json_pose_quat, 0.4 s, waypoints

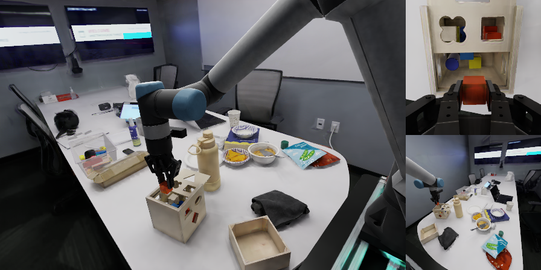R 519 313 200, -7 6 -100, -95 -31 5, 27. Camera 28 535 589, 71 -56 -42, -65 -76 -9
{"arm": {"position": [0.519, 0.313, 0.200], "rotation": [0.002, -0.807, 0.589, 0.047], "gripper": 0.027}}

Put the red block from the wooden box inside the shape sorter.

{"arm": {"position": [0.516, 0.314, 0.151], "gripper": 0.017}}
